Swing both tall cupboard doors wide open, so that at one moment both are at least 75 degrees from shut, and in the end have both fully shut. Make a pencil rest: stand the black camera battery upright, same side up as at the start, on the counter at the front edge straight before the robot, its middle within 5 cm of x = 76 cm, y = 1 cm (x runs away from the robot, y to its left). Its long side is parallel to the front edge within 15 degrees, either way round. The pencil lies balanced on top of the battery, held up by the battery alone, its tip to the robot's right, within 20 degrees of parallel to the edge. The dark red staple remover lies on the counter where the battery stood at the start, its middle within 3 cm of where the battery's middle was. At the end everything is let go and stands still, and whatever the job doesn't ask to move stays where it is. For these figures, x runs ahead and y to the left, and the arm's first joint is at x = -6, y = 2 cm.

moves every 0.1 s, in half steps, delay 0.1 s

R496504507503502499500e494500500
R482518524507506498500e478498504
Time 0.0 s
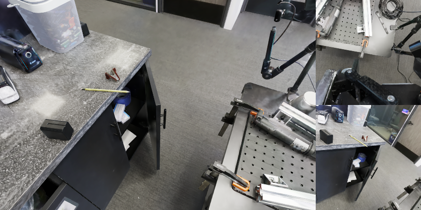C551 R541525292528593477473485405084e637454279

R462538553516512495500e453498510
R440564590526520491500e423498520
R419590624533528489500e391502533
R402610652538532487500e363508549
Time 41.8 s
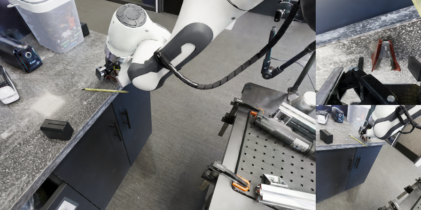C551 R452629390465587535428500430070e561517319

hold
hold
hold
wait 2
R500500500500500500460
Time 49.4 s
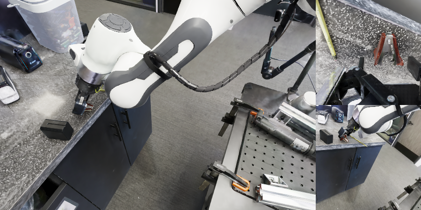C551 R429622349448586503497502400068e564519325

R514420450496506486500
R515444425494512479500
R517468417493514477500
R514486414495516475500
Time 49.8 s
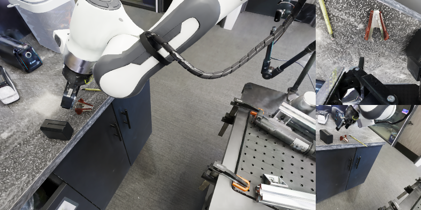C551 R428612341453588502496501400068e564512322

R514498427496516478500
R514502442496516480500
R510502455497514482500
R509500471496512486500
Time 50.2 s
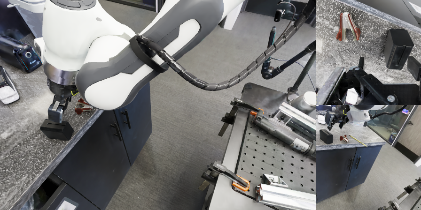C551 R428611329461592503493501400068e562508315

R505500478497512489500
R503500482497512491500
R503500484497512491500
R502500482497512491500
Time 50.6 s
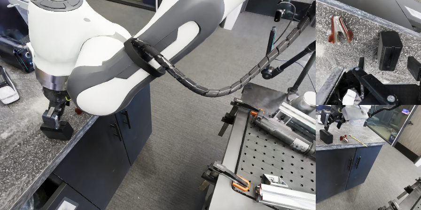C551 R429611326465593504491501400068e561508313

R502500482497510491500
R502500482497510491500
R501502484497510491500
R501502490496510492500
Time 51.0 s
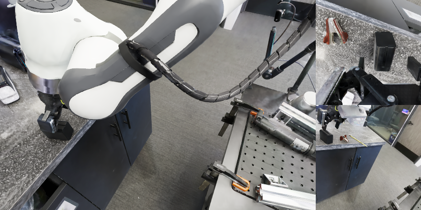C551 R428610323467594505489501401068e560508311

R502504494495510494500
R503504499497508497500
R504506501497508497500
R504506501497508497500
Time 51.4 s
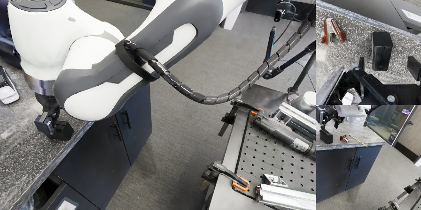C551 R428610322468595505489501401068e560508310

R503506499497508497500
R503504499497506497500
hold
hold
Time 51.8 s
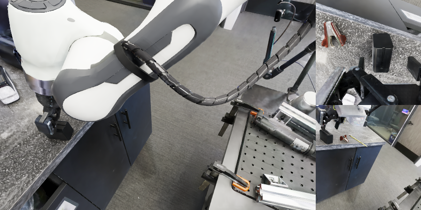C551 R429610322469595504486500401068e560508310

hold
hold
hold
hold
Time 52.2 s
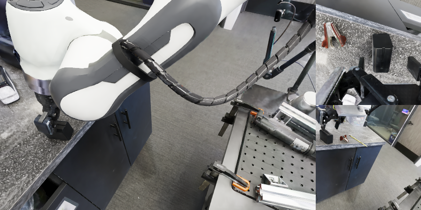C551 R429611322470595505485500401068e559509309

hold
R492524500
R485542502
R480554502500498500500
R481548500
R479544502
R478536504
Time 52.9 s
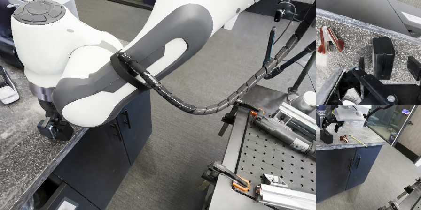C551 R428617322471596504485500401068e558513309

R478532504
R480530504
R482528505501494503500
R484526505501494503500
